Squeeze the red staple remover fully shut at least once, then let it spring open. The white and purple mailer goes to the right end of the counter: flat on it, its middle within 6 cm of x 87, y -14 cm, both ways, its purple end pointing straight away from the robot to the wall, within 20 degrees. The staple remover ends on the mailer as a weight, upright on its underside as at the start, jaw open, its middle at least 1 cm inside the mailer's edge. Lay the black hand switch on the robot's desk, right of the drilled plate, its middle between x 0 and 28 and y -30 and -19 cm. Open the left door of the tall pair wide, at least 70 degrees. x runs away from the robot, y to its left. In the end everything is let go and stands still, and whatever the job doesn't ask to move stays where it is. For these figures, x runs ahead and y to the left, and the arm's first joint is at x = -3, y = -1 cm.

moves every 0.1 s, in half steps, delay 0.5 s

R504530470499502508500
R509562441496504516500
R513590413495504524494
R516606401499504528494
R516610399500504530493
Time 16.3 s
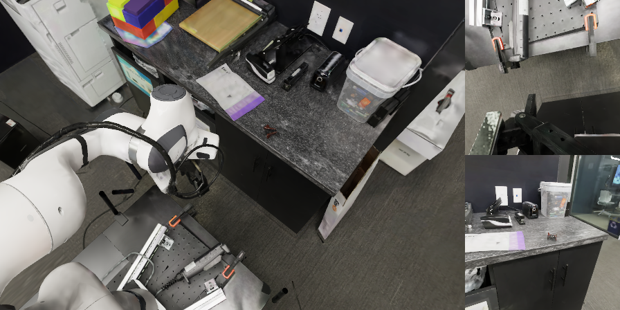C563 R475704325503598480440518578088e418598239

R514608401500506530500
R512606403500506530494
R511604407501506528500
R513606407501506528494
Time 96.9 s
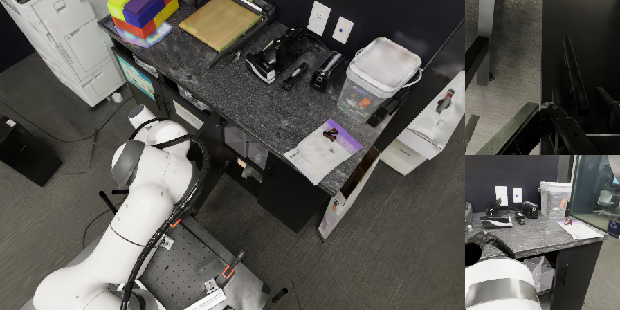C563 R444805392532594486541500591042e460665318

R509330479491462493519
R512332471491460493510
R514336467491460495519
R516340466491460495511
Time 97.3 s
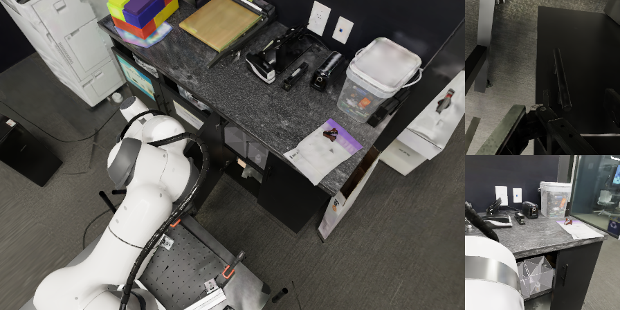C563 R437794398529595490538498592060e459659317

R514384465489470495510e483404443
R514426465489480495500e479434461
R510464469491490495500
R505484474490494497500
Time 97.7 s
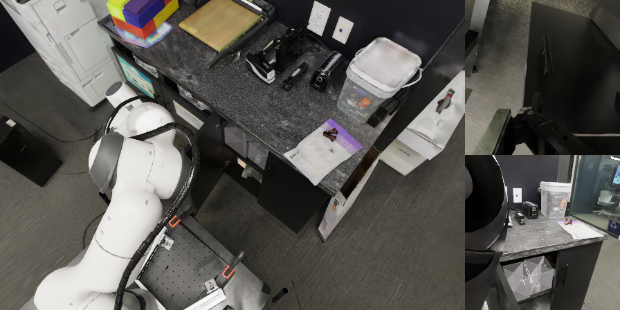C563 R435772401531595496522496597078e457644312

R506492481492496499500
R508490485492498499500
R507486491494498497500
R505486495
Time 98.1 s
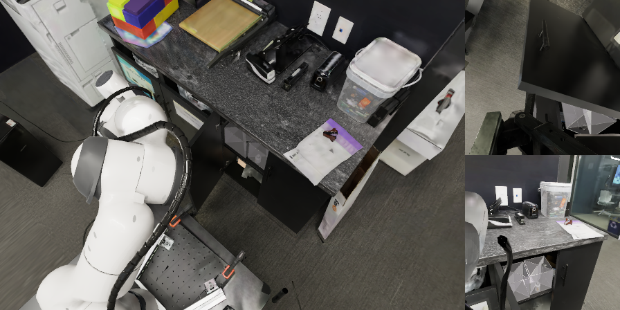C563 R436756399533594500509497600089e457632305

R500488496
R498494498
hold
hold
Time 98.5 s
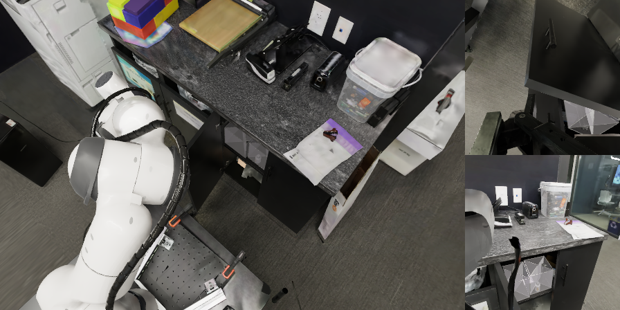C563 R437756397533594498508499600089e456631304

R500504500
R502504502
R500504502
R500504502
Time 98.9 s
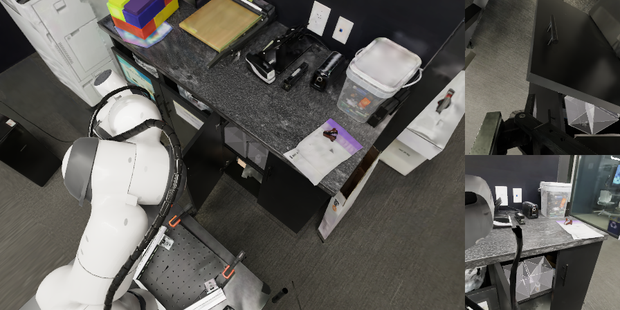C563 R437754396534594497507500600089e455629303

R498502502
R498502502
R498502502
R498502502
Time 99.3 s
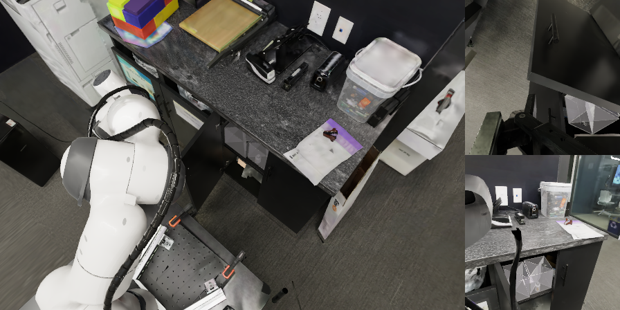C563 R437754396535594497507500600089e454629303

R498502502
R498502502
R498502502
R498502502
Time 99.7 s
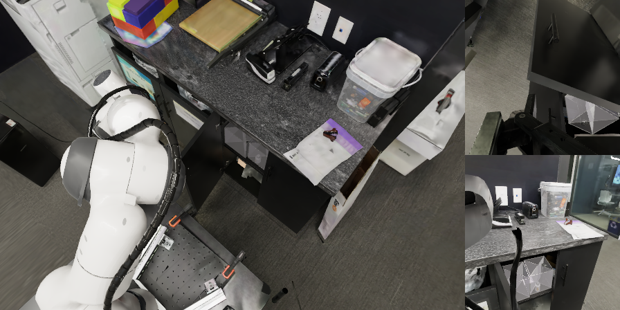C563 R437754396535594497507500600089e454629303

R498502502
R498502502
R498502502
hold
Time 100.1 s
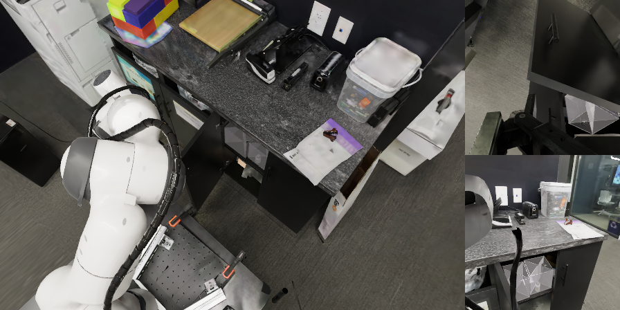C563 R437754396535594497507500600089e454629303

hold
hold
hold
hold
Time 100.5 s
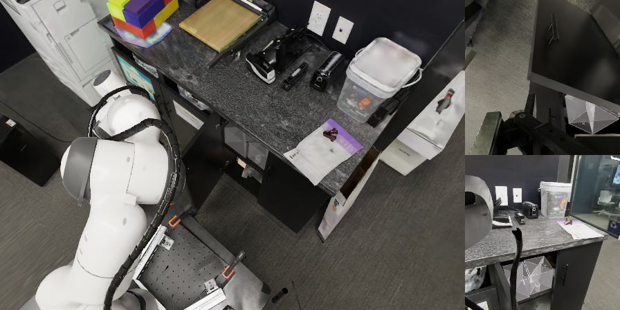C563 R437754396535594497507501600089e454629303

done
